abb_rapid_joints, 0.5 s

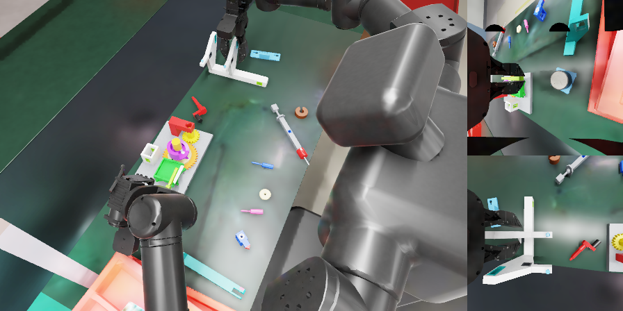R joints -72 -56 82 -49 4 -13 77, 534 -489 70, 0 -1 -100, 99 14 0, 41. L joints -34 35 -43 -117 165 -64 75, 439 81 81, 7 -53 -84, 99 13 0, 12. Camera 101 321 886, 25 -46 -85, -88 -47 0
T_ROB_R: MoveAbsJ [-72.0,-55.7,81.6,-48.9,4.1,-13.1,77.2], vmax, fine, tool0;
T_ROB_R: g_MoveTo 41.1;
T_ROB_L: MoveAbsJ [-34.3,35.3,-42.7,-117.4,164.5,-64.1,74.7], vmax, fine, tool0;
T_ROB_L: g_MoveTo 12.1;

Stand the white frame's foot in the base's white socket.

T_ROB_R: MoveAbsJ [-71.7,-55.0,81.8,-47.7,4.1,-13.7,76.6], vmax, fine, tool0;
T_ROB_R: g_MoveTo 42.4;
T_ROB_L: g_MoveTo 0.0;
